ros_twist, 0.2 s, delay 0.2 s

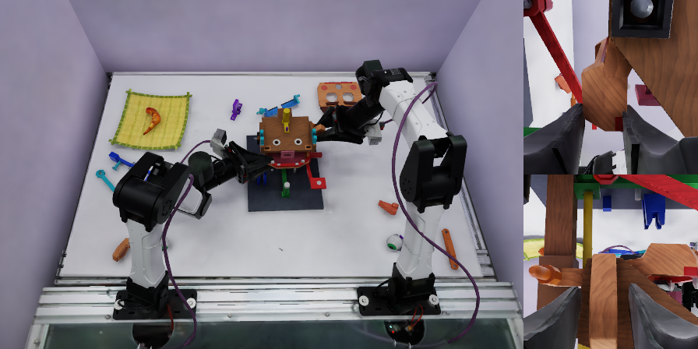R 413 -124 151, 0 52 -85, -100 -3 -2, 32. L 343 23 119, 53 -85 -3, 4 -1 100, 27. Camera -164 54 954, 49 -2 -87, -2 -100 1

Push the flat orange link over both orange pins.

right_twist: {linear: {x: -0.011, y: -0.085, z: 0.050}, angular: {x: 0.01, y: -0.05, z: 0.11}}
right_gripper: {position: 0.033}
left_twist: {linear: {x: 0.000, y: 0.000, z: 0.000}, angular: {x: 0.00, y: 0.00, z: 0.00}}
left_gripper: {position: 0.000}
